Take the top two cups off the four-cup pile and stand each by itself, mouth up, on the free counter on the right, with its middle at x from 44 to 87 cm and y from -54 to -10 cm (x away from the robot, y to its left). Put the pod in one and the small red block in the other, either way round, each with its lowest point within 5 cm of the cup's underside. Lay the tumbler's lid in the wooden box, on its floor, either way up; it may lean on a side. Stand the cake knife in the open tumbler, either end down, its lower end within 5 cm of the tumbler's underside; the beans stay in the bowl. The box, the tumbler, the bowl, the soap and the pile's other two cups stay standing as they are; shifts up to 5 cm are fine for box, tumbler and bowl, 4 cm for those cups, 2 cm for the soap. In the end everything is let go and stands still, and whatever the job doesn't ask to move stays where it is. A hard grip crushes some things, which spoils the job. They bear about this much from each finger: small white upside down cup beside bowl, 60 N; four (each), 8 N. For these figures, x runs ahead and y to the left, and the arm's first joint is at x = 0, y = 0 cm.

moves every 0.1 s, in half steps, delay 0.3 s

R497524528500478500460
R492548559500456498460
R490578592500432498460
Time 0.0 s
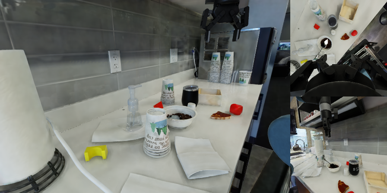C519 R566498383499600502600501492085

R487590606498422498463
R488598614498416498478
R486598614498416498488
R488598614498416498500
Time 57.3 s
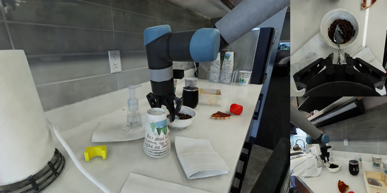C519 R516563369512598517581500442040

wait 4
R500498500500500500460
R500498500500500500460
R500498500500500500462
R498498500500500500478
R498498500500500500490
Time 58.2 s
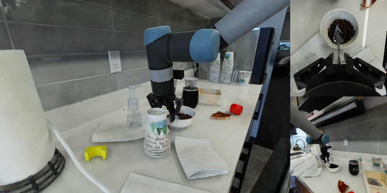C519 R516563369512598517581500441022

R498498500500500500490
R498498500500500500490
hold
R500480502
R501464506
R501438510
R501426512
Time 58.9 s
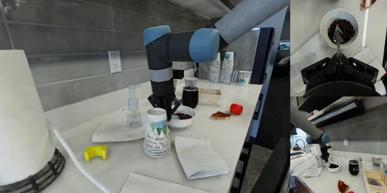C519 R516562369512598517581500441010

R513406531
R523398548
R536396572494508505490
R541402582487514509490
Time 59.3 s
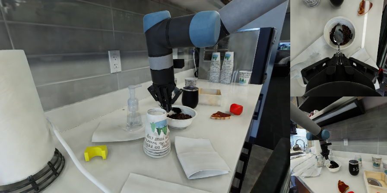C519 R517550371513598517581499442010

R548410593472530521490
R548416593463540528490
R549420597460548539490
R549424599462548540490
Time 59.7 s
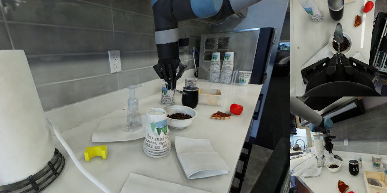C519 R526530388506600504573498432010

R552430605469548546490
R552434607473548547490
R553446613482550552490
R555454615484552552490
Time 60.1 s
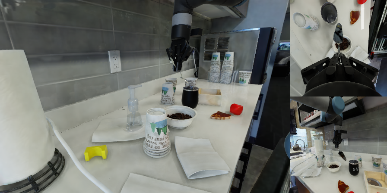C519 R534518404482597484553496415010

R549476601491546545490
R541490584494538539490
R523502548498520522490
R510502521497508508490
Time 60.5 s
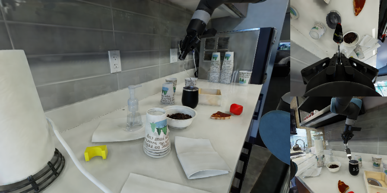C519 R544509426444582487522500402010

hold
hold
hold
hold
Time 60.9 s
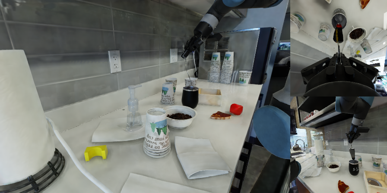C519 R546510430439578490516500401010

R502524500
R504548500
R508568499
R510568501
R516568502
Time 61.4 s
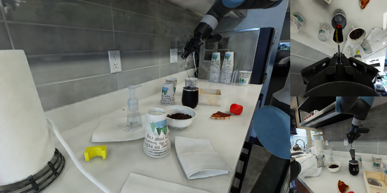C519 R547515430439578490516500401010

R520568502
R519566504
R515564504
R508554503
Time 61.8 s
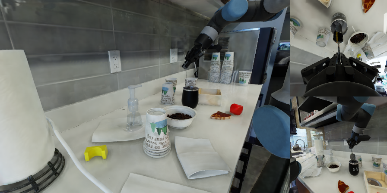C519 R549525430438578490516500401010

R504546500
R498532500
R494524499
R496512498
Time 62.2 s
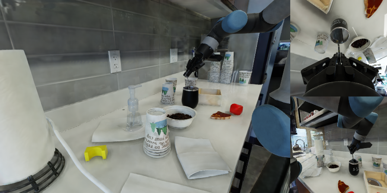C519 R551535431438578490516500401010

R498508498
hold
hold
hold
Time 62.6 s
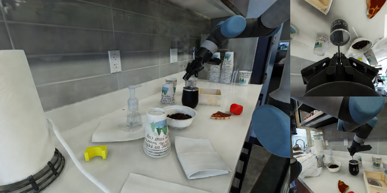C519 R550538431439578490516500401010

hold
R500500498500500500530
R502498498500500500530
R502498500500500500530
R500498500500500500518
R500498500502500500506
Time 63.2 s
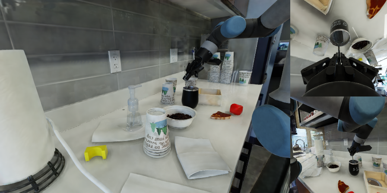C519 R550538431439578490516499401028

hold
hold
hold
R519476504
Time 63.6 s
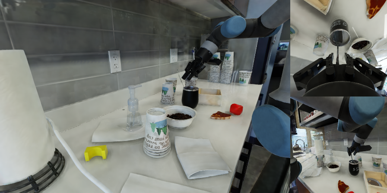C519 R550538431439578490516500401040

R537454506
R551434508
R553430510
R549436511
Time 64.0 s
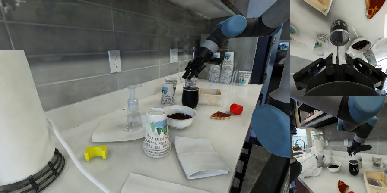C519 R554533431438578490516500401040

R545442509
R527466505
R512484503
hold
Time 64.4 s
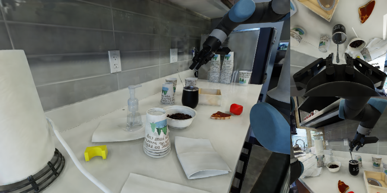C519 R562524432438578490516500401040

hold
hold
hold
hold
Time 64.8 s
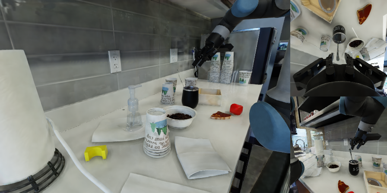C519 R563522433438578490516500401040

hold
hold
hold
hold
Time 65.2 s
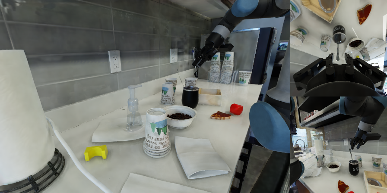C519 R563522433439578490516500401040

hold
hold
hold
hold
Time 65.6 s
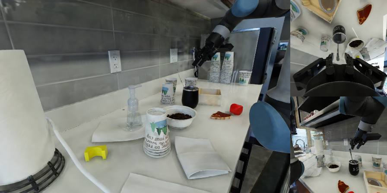C519 R563521433439578490516500401040

done
